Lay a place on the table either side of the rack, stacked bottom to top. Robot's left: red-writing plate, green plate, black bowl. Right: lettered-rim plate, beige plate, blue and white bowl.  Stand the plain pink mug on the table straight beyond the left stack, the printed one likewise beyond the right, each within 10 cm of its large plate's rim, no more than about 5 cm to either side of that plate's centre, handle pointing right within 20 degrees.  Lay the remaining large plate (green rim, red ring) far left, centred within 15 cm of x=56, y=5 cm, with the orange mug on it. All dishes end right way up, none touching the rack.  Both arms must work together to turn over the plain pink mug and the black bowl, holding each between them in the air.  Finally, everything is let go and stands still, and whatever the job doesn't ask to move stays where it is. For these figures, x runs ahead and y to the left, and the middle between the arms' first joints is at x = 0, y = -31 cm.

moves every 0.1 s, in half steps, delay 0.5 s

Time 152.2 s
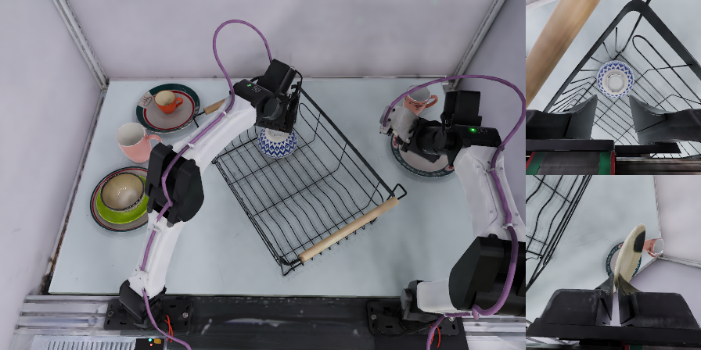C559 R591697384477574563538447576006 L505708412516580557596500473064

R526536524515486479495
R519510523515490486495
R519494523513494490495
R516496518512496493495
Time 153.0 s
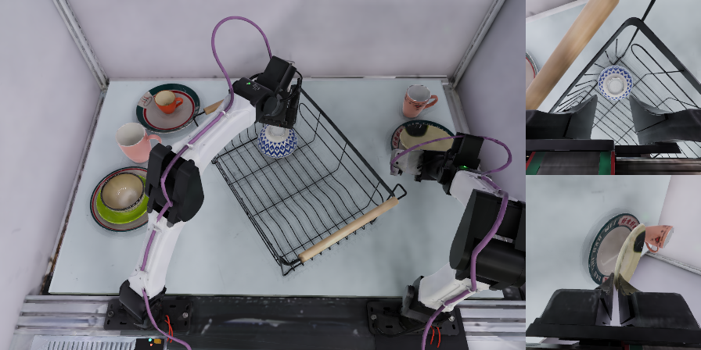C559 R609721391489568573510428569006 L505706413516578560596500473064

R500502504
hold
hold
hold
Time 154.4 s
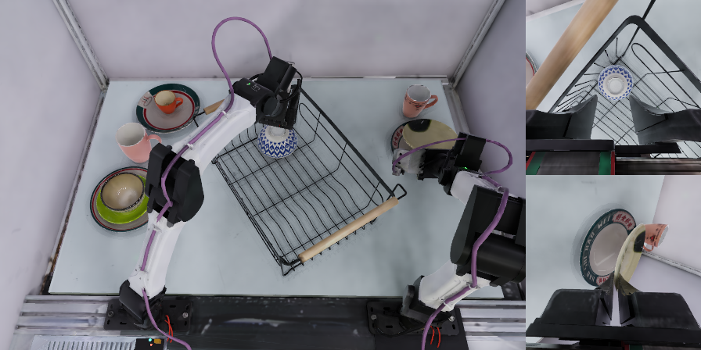C559 R611723393489565576507425565006 L506706414517578561596500473064

R501518502503502501495 L502540503
R500516500 L503528505
R501510497498502501495 L502526503
R501500502497502502519 L502518503
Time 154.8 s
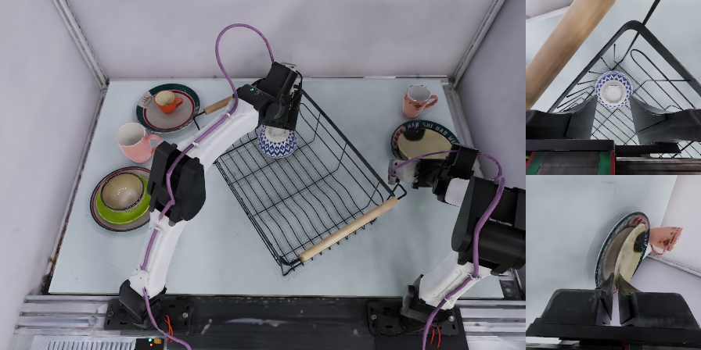C559 R610731392488565575507425566006 L507714416517577562597499474064

R501492506497502502519 L502516503
R501494506497502502517 L501518502
R501492506 L500518500
R501492506 L500518500
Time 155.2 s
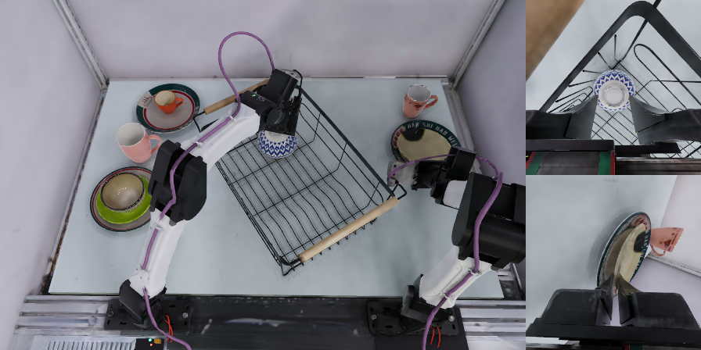C559 R610733393489563577507424564006 L507717416517577562597500474064

R500494504 L501512497
R500494504 L502504499
R500494504
R500494504 L502496499
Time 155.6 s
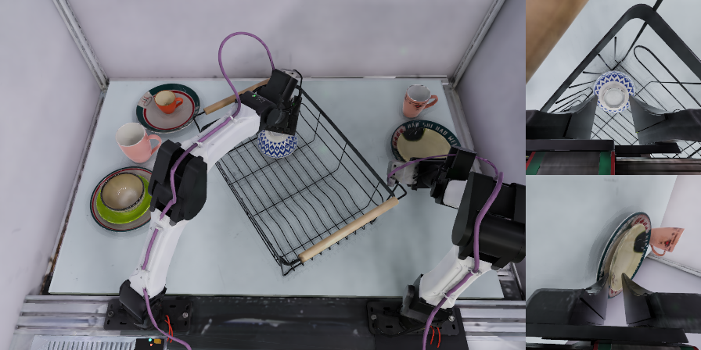C559 R610733393489564576507424564024 L507717417517576563597500475064

R501496502 L500496500
L500496500
L500496500
L500496500
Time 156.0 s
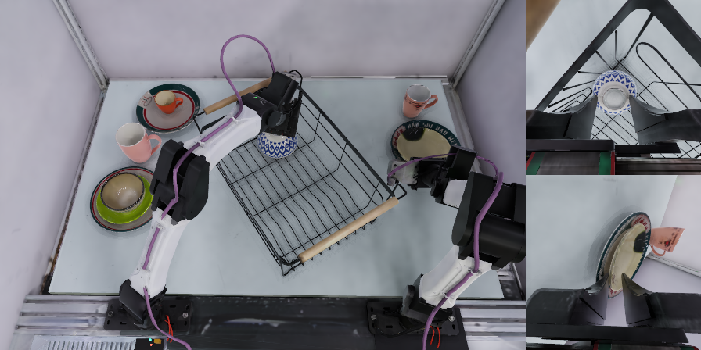C559 R610732393488564576507424565024 L507720417516577562597501475064

hold
R503496501 L500496500
R503496501
R502496503
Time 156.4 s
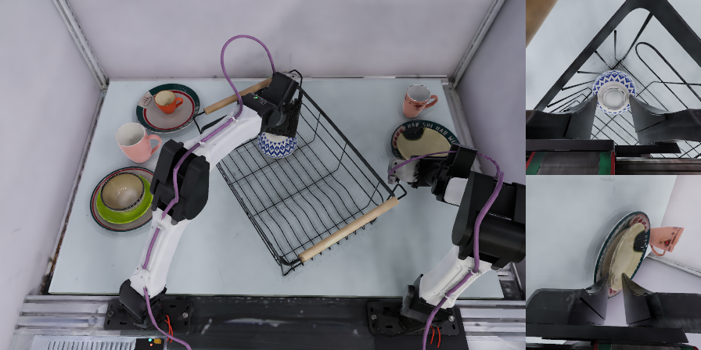C559 R610732393488565575508425566024 L507720417516577562597501475064

R501496502 L500496500
R501496502
R501496502
hold
L500500500500502500490
L502502499498502501490
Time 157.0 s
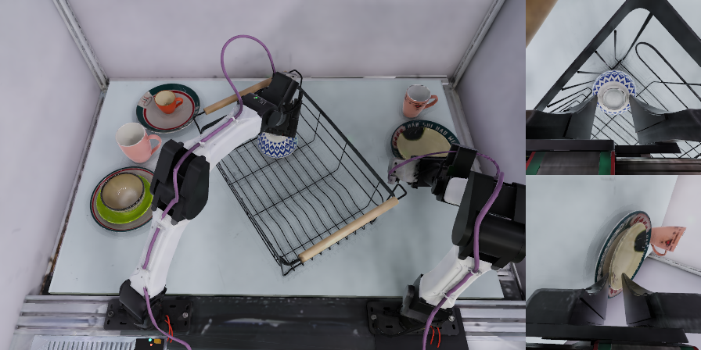C559 R610732393489565575508425566024 L507720417516577562597501475064

L502502499500500500492
hold
hold
hold
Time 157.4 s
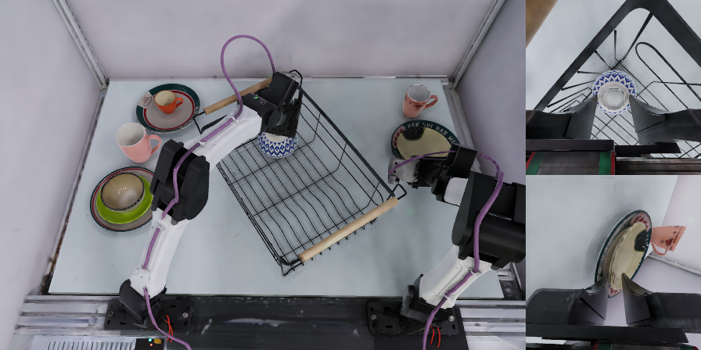C559 R611732393489565575508425566024 L507720417516577562597501475063

L498502501498500501460
L498502501498500501460
L497504499498502501460
L497504499498502501460
L499504498498502501460
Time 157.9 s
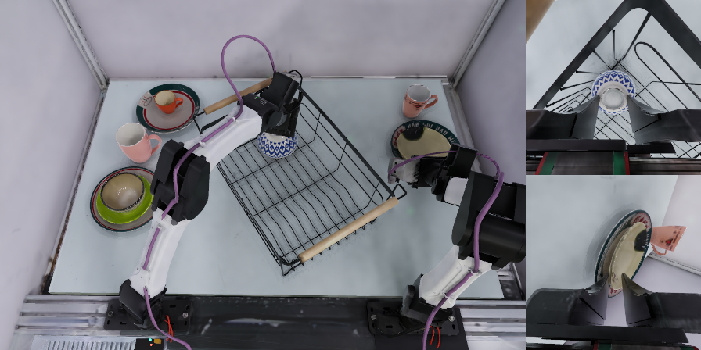C559 R611732393489565575508425566024 L508720417516577562597500474055

L499502498
L498500497
L495498496497500502490
L495494492495500503490
